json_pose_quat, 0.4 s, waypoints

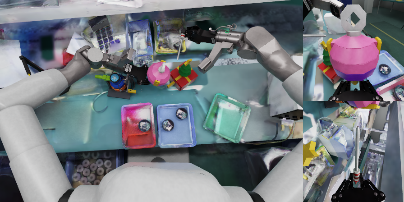R 596 -111 264, 47 80 -37, 5 39 92, 16. L 425 17 177, -24 -90 -36, -97 26 0, 20. Camera 138 3 855, 27 4 -96, 1 -100 -4
{"right": {"position": [0.596, -0.111, 0.264], "rotation": [0.191, 0.154, 0.813, 0.528], "gripper": 0.016}, "left": {"position": [0.425, 0.017, 0.177], "rotation": [0.449, 0.502, -0.654, 0.345], "gripper": 0.020}}

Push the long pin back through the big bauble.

{"right": {"position": [0.604, -0.092, 0.266], "rotation": [0.189, 0.164, 0.796, 0.552], "gripper": 0.000}, "left": {"rotation": [0.449, 0.502, -0.653, 0.345], "gripper": 0.000}}
